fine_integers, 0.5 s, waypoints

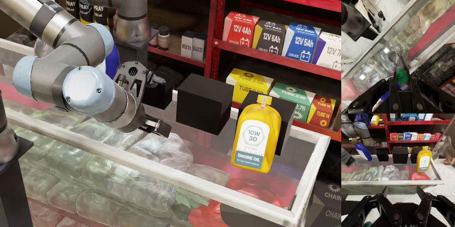R 451 -327 229, 0 67 -74, 100 0 0, 87. L -48 -7 215, 0 1 -100, -73 68 1, 34. Camera 838 -1043 894, -33 72 -61, 90 44 3
45051,-32668,22909,-17923,-17909,-6885,8746,-4765,-715,21548,12532,-28802,-136,3416

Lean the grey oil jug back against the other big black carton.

45034,-32683,22913,-17921,-17905,-6884,8750,14243,-3922,22982,4771,-31019,45,0
